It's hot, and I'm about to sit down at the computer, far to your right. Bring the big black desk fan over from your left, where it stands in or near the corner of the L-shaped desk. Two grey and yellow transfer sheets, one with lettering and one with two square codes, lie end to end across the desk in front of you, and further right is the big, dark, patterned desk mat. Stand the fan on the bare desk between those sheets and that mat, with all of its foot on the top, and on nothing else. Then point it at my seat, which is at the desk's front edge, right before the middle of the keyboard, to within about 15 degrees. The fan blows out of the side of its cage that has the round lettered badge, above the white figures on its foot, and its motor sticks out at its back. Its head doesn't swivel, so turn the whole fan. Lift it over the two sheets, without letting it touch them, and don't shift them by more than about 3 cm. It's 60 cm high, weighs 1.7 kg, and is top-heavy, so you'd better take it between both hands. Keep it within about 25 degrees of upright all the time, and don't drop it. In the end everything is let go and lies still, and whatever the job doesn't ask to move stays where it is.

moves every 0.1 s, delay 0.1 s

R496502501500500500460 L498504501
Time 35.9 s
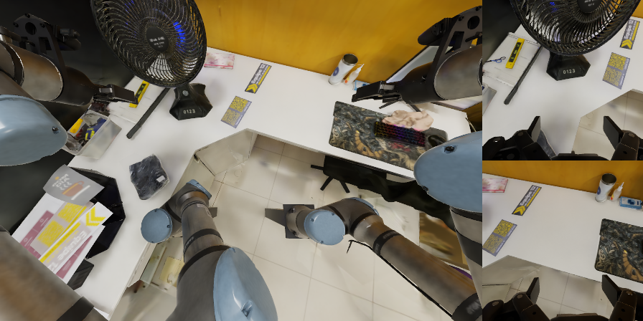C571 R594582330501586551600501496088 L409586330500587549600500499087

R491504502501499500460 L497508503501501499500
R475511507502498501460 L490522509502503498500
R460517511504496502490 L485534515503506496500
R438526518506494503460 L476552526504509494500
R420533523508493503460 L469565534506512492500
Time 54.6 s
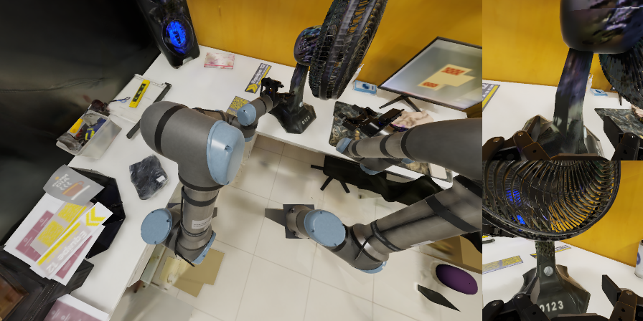C571 R626636367449518584585500552088 L557635394568526569574470439088

hold
hold
hold
hold
hold
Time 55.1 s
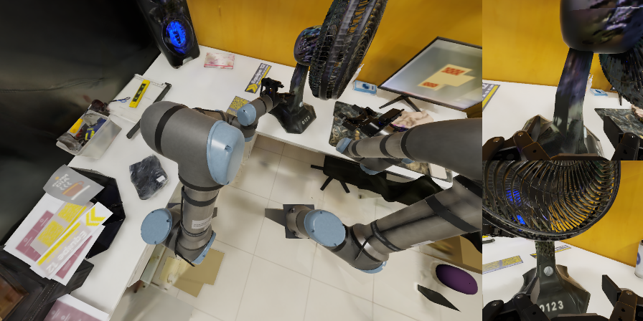C571 R626636367449518584585500552088 L557635394568526569574470439088

hold
hold
hold
hold
hold
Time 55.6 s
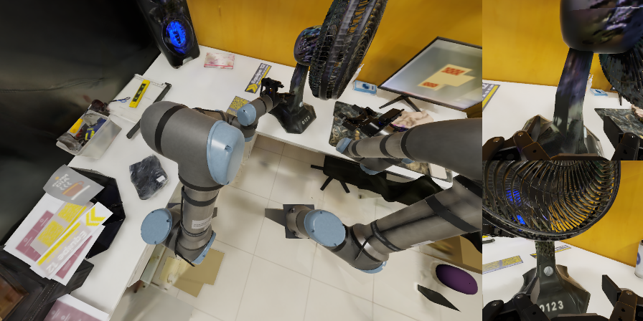C571 R626636367449518584585500552088 L557635394568526569574470439088

done
